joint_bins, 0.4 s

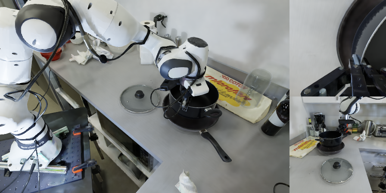R joints -2 26 -4 -102 3 132 38, 665 -58 165, 5 1 -100, 71 70 4, 4. Camera 322 -529 779, 21 69 -70, 96 -29 0

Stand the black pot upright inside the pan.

128 138 128 127 128 139 127 0
